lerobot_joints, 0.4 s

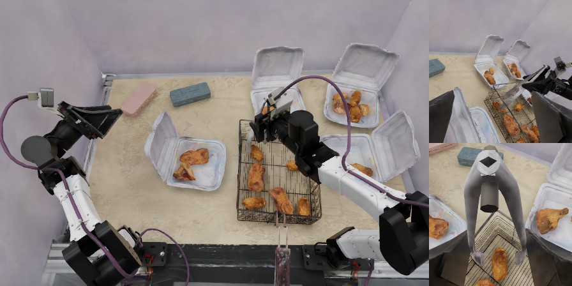R joints 30 75 45 17 -2 1, 362 -83 227, 81 53 -25, 54 -84 -2, 61. L joints 39 61 43 46 74 -63, 292 317 377, 80 -59 13, -54 -62 57, 87. Camera -157 3 986, 50 6 -87, 3 -100 -5
{"right_j1.pos": 30.4, "right_j2.pos": 75.1, "right_j3.pos": 45.3, "right_j4.pos": 16.6, "right_j5.pos": -2.3, "right_j6.pos": 0.7, "right_grip.pos": 70, "left_j1.pos": 39.0, "left_j2.pos": 60.7, "left_j3.pos": 43.3, "left_j4.pos": 45.8, "left_j5.pos": 73.9, "left_j6.pos": -62.6, "left_grip.pos": 99}

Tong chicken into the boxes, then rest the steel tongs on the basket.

{"right_j1.pos": 30.7, "right_j2.pos": 77.7, "right_j3.pos": 41.3, "right_j4.pos": 22.1, "right_j5.pos": -1.9, "right_j6.pos": 0.7, "right_grip.pos": 66, "left_j1.pos": 39.0, "left_j2.pos": 60.7, "left_j3.pos": 43.3, "left_j4.pos": 45.8, "left_j5.pos": 73.9, "left_j6.pos": -62.6, "left_grip.pos": 100}
